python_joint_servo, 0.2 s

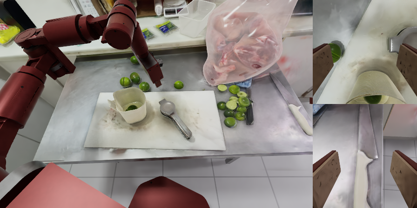R joints 157 -73 -89 -70 33 92 -29, 680 -341 119, 56 30 -77, 48 -88 0, 49. L joints -11 64 -7 -96 -83 88 -33, 532 254 156, 18 -10 -98, -61 -80 -3, 60. Base. Head 25 58. Camera 173 34 611, 46 30 -84, 42 -90 -9
right.servo_j([2.737, -1.272, -1.559, -1.217, 0.582, 1.604, -0.504])
right.gripper.move(0.049)
left.servo_j([-0.200, 1.126, -0.116, -1.678, -1.449, 1.534, -0.575])
left.gripper.move(0.060)
base.move(0.000, 0.000, 0.000)
head.move(0.441, 1.012)

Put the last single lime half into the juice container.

right.gripper.move(0.048)
left.servo_j([-0.148, 1.190, -0.075, -1.560, -1.347, 1.417, -0.613])
left.gripper.move(0.061)
head.move(0.440, 1.011)
